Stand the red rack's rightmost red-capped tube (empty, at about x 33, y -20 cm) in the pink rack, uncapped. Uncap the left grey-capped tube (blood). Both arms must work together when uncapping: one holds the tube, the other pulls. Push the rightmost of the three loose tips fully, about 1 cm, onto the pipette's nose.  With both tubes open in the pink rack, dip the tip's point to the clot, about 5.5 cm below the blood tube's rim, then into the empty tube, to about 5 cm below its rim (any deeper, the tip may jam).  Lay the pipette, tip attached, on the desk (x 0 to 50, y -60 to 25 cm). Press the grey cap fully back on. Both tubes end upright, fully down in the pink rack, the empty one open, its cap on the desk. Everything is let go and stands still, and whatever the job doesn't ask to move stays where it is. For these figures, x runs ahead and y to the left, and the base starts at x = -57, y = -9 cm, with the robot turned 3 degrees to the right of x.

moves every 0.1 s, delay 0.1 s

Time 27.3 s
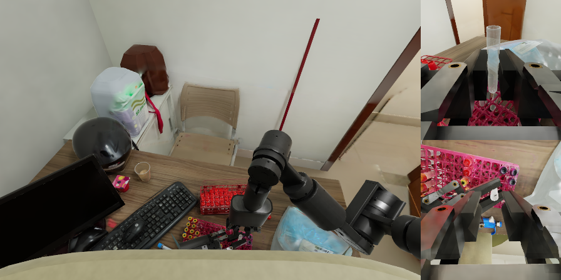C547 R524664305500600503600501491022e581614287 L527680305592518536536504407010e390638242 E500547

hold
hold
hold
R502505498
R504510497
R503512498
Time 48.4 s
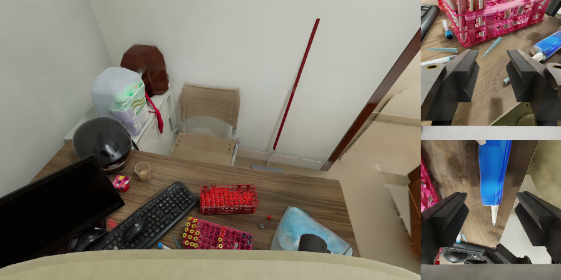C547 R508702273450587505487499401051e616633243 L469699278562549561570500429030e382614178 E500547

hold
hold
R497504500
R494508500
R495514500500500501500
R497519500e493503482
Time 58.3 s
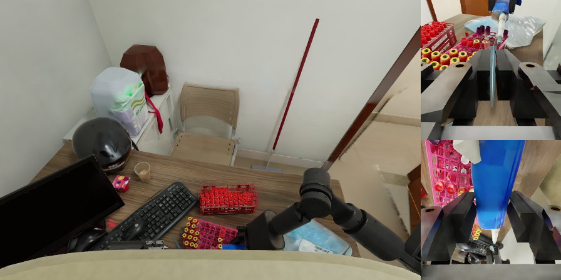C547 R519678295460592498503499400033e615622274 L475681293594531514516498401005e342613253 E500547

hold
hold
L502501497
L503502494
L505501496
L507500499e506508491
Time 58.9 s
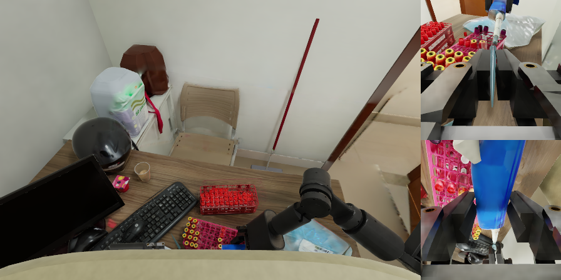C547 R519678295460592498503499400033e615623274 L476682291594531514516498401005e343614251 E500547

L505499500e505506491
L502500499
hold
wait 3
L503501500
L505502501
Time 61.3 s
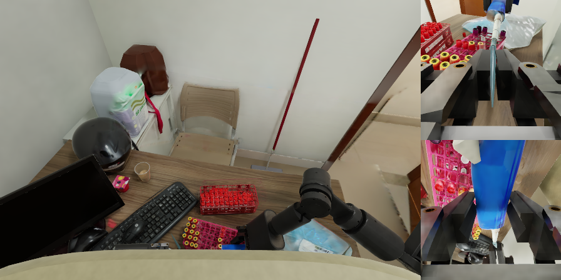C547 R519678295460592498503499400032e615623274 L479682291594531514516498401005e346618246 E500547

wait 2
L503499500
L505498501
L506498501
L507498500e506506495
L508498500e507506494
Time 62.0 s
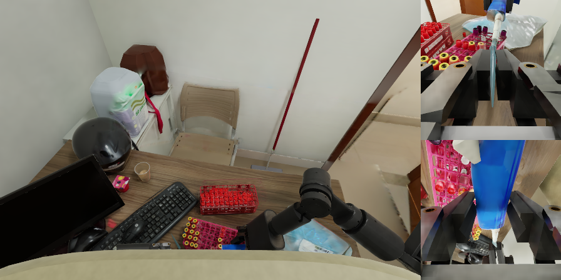C547 R519678295460592498503500400032e615623274 L481682291594532514516498401005e347619246 E500547

L508499501
L508498500
L507497500
R498499500 L505497500
R497499499 L502498500e503502496
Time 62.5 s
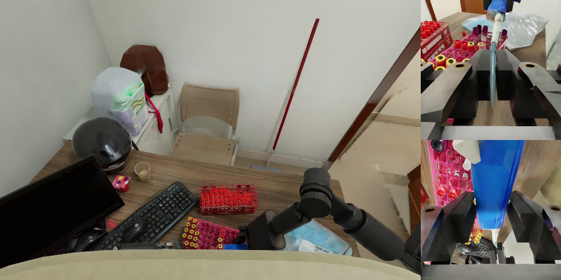C547 R521679295462592499503500400032e615622274 L483683292593533515516499401005e349621245 E500547

R497498499 L501498499
R497498500 L502497499
R498498500 L502498500
R498498500 L501498499
R497499500 L501498499
R497499499 L501498500
R498499499 L501498500
R498499500 L501498499
R498498500 L501498499
R498498500 L501498499
R498499500 L501498500
R498499499
R498499500 L498499499
R498499500 L494499499
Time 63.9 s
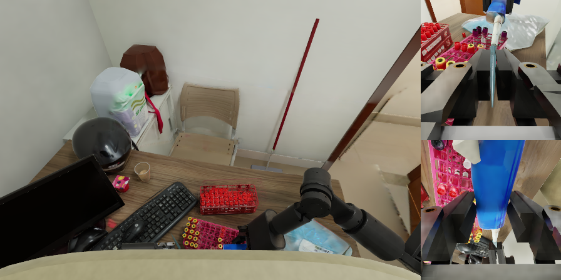C547 R520679295461592499503500400032e615623274 L484682292593532515516499401005e350621244 E500547

R498499500 L493499499
L493500499
L496500500e501501493
Le502502494
hold
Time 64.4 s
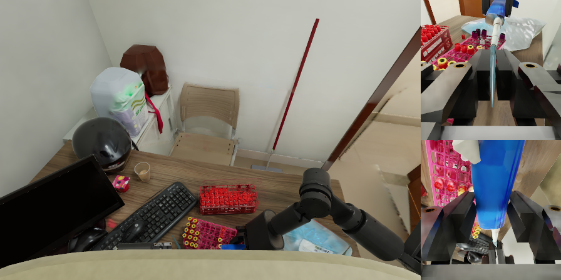C547 R518678295459591498504500400032e615623274 L482681291594531514515498401005e349621242 E500547

hold
hold
L500500500500500500519
L500500500500500500519
L500500500500500500516
hold
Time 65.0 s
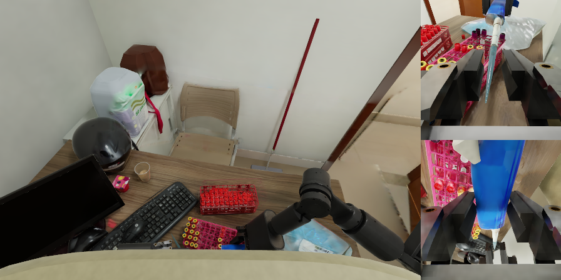C547 R519678294460591498504499400032e615623274 L482681291594531514515499401022e349621242 E500547

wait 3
L500499500
L500497500
R501499500 L498487502
R502499500 L495478503500502499500
R511495500500499501490 L488477513501507498531
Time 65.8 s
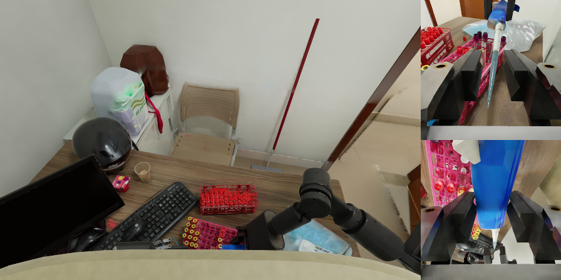C547 R519678295460592498503500400032e617622274 L481676292594530514515498401022e347619245 E500547

R520490501500498501490 L481477523502510497531e491484533
R524484504505492501490 L481482526502510498540e497489529
R523479505510485502490 L484488522502509498525
R515475507515475504490 L490494514502506498519
R506470508520467505490 L496496507501503499509
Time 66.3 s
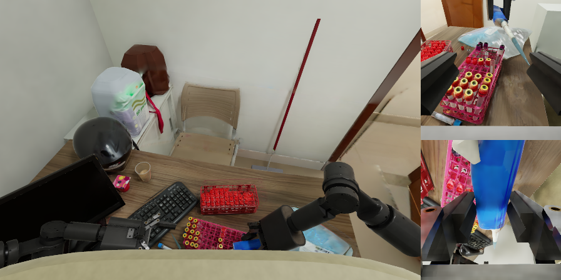C547 R528670296456590500522511403032e628614276 L473669301596527499499500400071e344613257 E500547

R506468510522465505490e542413542 L499497503
R505467511522465506490
R502467512522465507490
R502468510523466506490 Le503505494
R499471507523467506490e515467499 Le504506493
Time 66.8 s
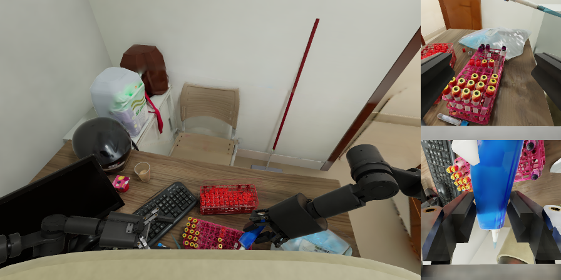C547 R530652301444583503574552458032e647580290 L472668303597526497497500400076e345613259 E500547

R496473506524467506490
R491477502525469506490
R487479500526470506490
R483483498527470506490
R479484498528471508490e499492503
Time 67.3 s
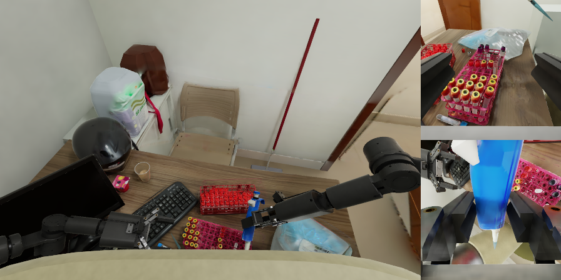C547 R525641303434575505573562529032e652568290 L472668303597526497497501400076e346614258 E500547

R476486495528472508490
R474488494529473508490
R473489494530472509490
R474488494529472509490
R476489493525475507490
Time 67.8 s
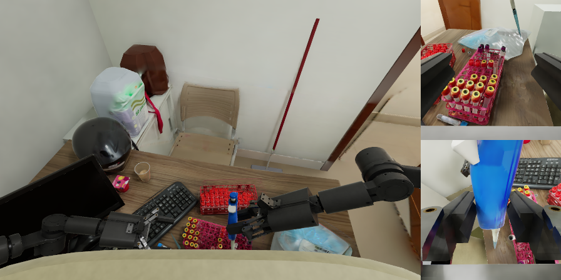C547 R510633300420560503524528593032e649570291 L472668303597526497497501400076e346614257 E500547

R478490494522478507490
R483495495518483506490
R487499497513488504490 Le502503496
R492507498508492502490e494510502 Le502503496
R496515499503496501490
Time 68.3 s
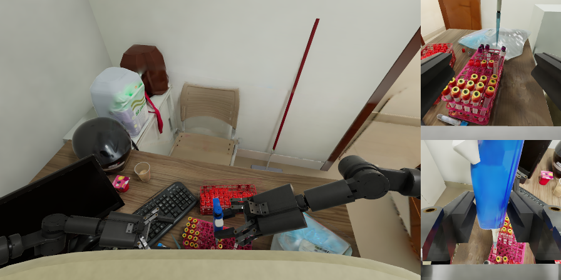C547 R502631297415553496495499600032e646577293 L472668303597526497497500400076e346615257 E500547

R498514500
R499511499
R500505500
R500501500
hold
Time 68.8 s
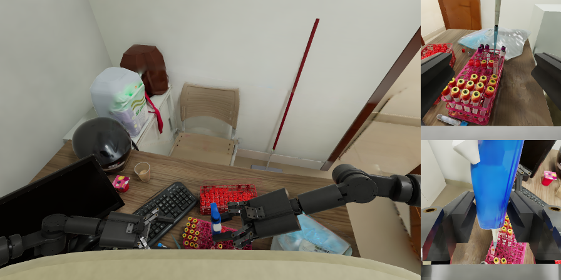C547 R502637297415553495492497600032e644581292 L472668303597526497497501400076e346615257 E500547

hold
R499501498
R499502496
R499504497
R499504499
R500502500
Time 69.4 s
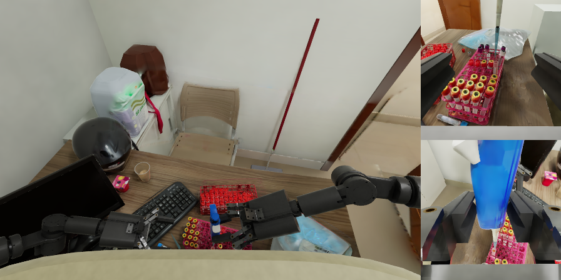C547 R501638296415553495492497600032e644581292 L472668303597526497497501400076e346615256 E500547

hold
hold
hold
R499502499
R499504498
R499506499
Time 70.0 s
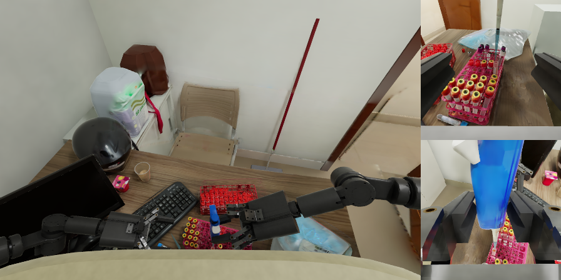C547 R501639296415553495492497600032e644583292 L472668303597526497497501400076e346615256 E500547

R500509500
R500514500
R499517500
R498520500
R498522500
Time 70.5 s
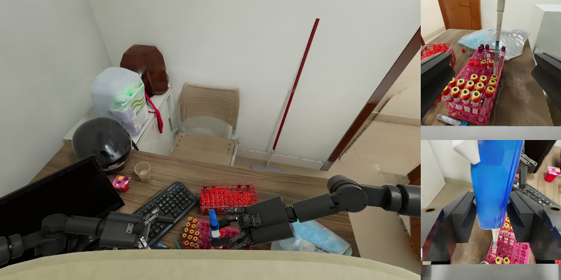C547 R501646296415553495492497600032e643587290 L472668303597526497497501400076e346615256 E500547

R499518499
R499513500
R499509500
R499507500
R499504501
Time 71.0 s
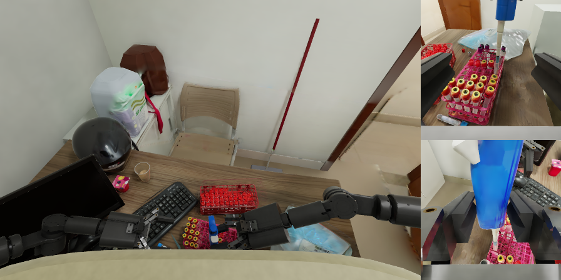C547 R500654296415553495492497600032e642592288 L472668303597526497497501400076e346615256 E500547

hold
hold
hold
R501494499
R501488499
R500479500
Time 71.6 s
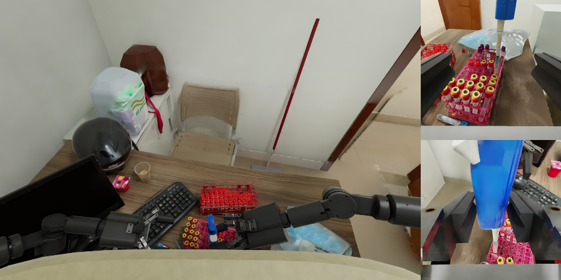C547 R500653296415552495492498600032e641592289 L472668303597526497497501400076e346615256 E500547

R501473500
R501469499
R501467499
R510471503
R519477507500500500490
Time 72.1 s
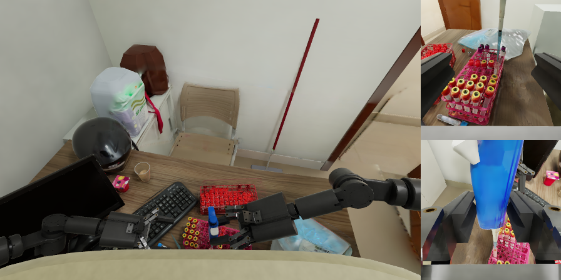C547 R502637295415553494491497600032e646582290 L472668303597526497497501400076e346615256 E500547

R534489512497501500490
R545499517496501500490
R539505515496501500490
R529508511497501500490
R516514506
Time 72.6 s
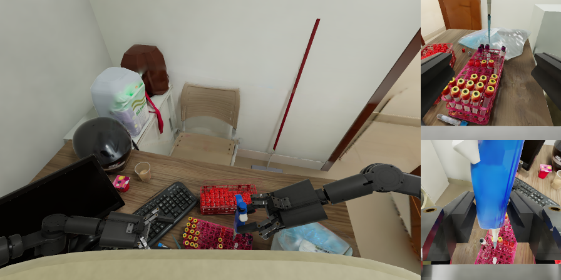C547 R519635302415553493492501600032e656579281 L472668303597526497497501400076e346615257 E500547

R507518502
R502515500
R500511500
R500505500
hold
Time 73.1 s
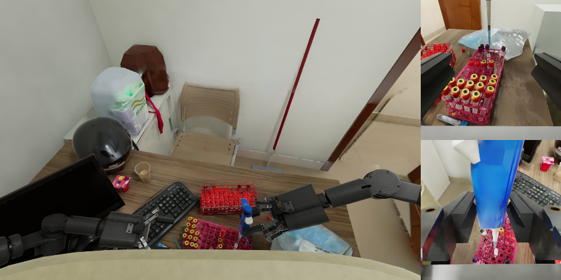C547 R522643302415553492493503600032e657583278 L472668303597526497497501400076e346615257 E500547

hold
hold
R499501502
R499503503
R500504503
R500504501
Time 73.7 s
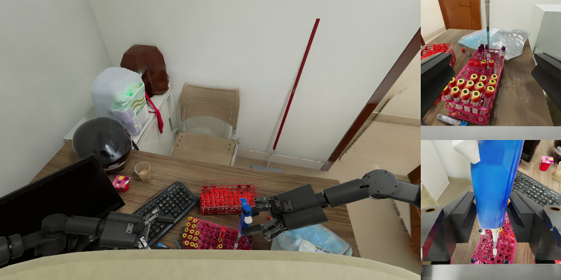C547 R522644303415553492493503600032e657583278 L472668303597526497497501400076e346615257 E500547

R499502500
hold
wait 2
R501502500
R501505500
R500509500
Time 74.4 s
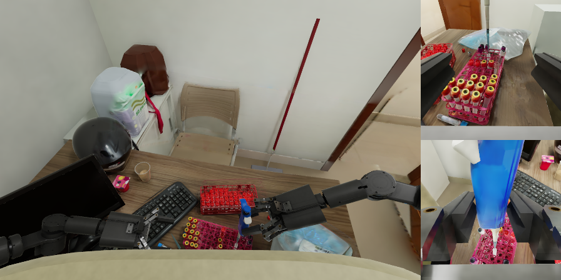C547 R522645303415553492493503600032e656585278 L472668303597526497497501400076e346615257 E500547

R500511500
R499517499
R499523499
R499521499
R499516500
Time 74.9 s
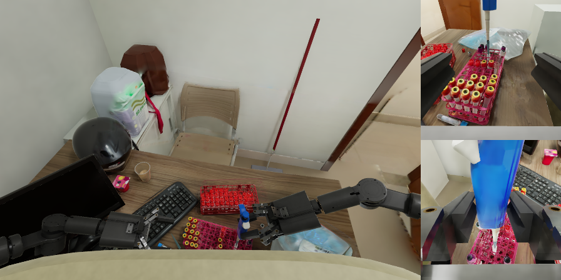C547 R522654303415553492492503600032e654589277 L472668303597526497497501400076e346615257 E500547

R500512500
R500509499
R499505500
hold
hold
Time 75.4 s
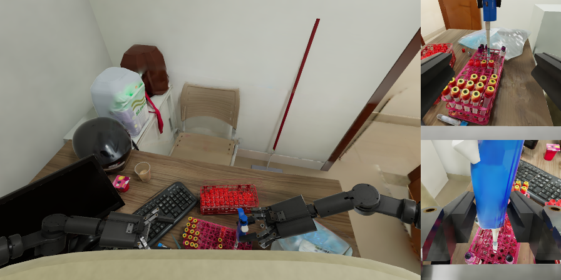C547 R522659303415553492493503600032e653592276 L472668303597526497497501400076e346615257 E500547

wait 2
R500493500
R500486500
R500478500
R501471500
R501466501
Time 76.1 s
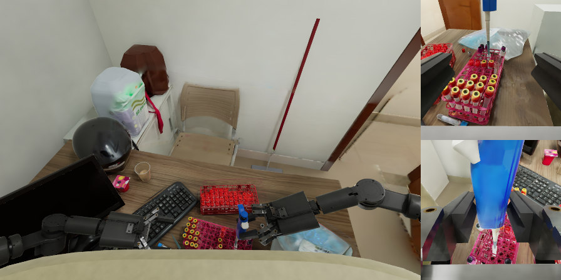C547 R521650304415552492493503600032e655587278 L472668303597526497497501400076e346615257 E500547

R501463501
R510476510502500492490
R520490519503501485490
R531506531506501477490
R540519540507501470490
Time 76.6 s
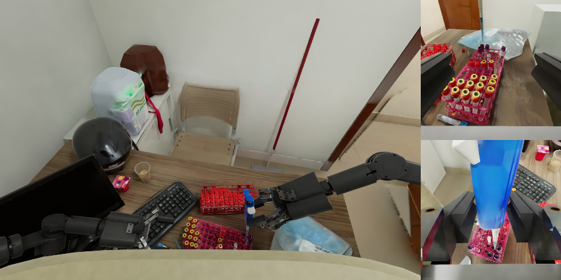C547 R528640309424565495495502600032e655573284 L472668303597526497497501400076e346615257 E500547

R543522544508501467490e472468534
R542522544508501468490e465477534
R541524542507501470490
R540527538505501471490
R538531538505501473490
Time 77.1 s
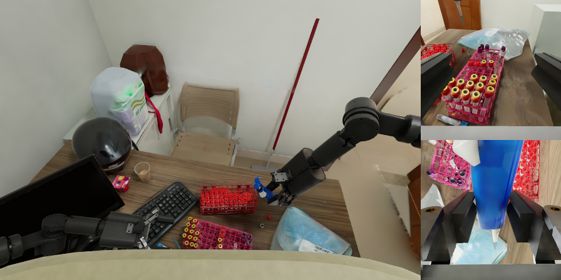C547 R550654331473596506497493600032e639559301 L472668303597526497497501400076e346615256 E500547

R537535537505501475490
R535539536505501477490
R534543534505501478490
R534546532504502480490e458535508
R532548529503501481490e457542502
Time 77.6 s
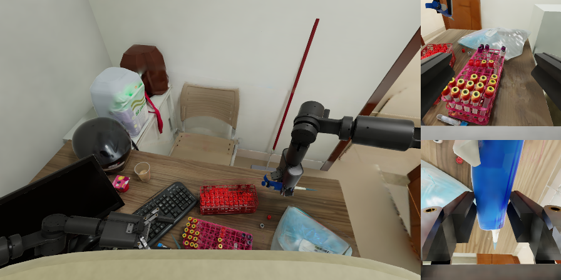C547 R571675351518597514495486599032e615564311 L472668303597526497497501400076e346615256 E500547

R531548528503501482490
R530546528503501483490
R523540521502502486490
R516533515502502490490
R507531507501500495490
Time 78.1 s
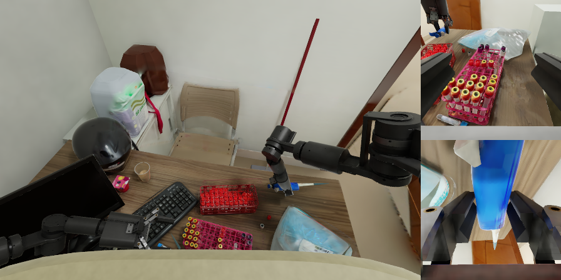C547 R587698365547586518493483598032e589583309 L472668303597526497497501400076e346615256 E500547

R501529503
R500523500
R500516500
R499511499
R499508498
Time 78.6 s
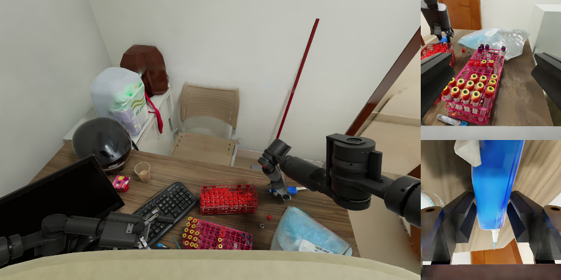C547 R589710366550585519492483598032e572592301 L472668303597526497497501400076e346615256 E500547

R498505500
Le497503501
hold
hold
hold
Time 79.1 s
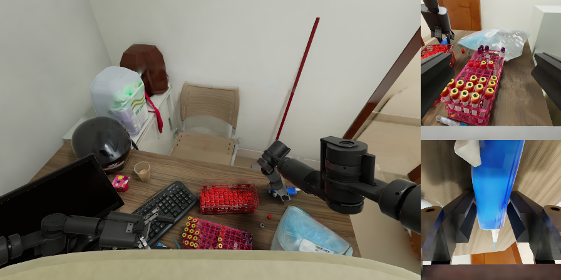C547 R591712368550585519492483598032e571594302 L475668304597525498497500400076e349617255 E500547

hold
R500500501500500500517 L501502495500496500496
R500500501500500500517 L502504491500493499500
R500500500500501500516 L506508479501485498479
R500500500500501500507 L509512468501477497481
R499495500 L513519462499471496467
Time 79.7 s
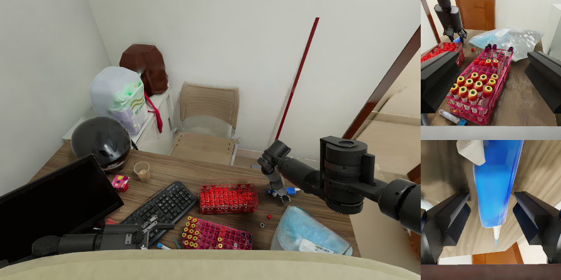C547 R591712368549585518493483598047e573593303 L477671296595523519519504402050e357619233 E500547

R498490499 L516523461499469495482
R494479496501501501500e552487523 L522526475499467495488
R491469493500502502500e565482529 L528528485499466494500e629489415
R485466484500506506500e557479526 L528528496500469494500e620490457
R483473476500512509500e543479518 L527526503499472494500e602494491
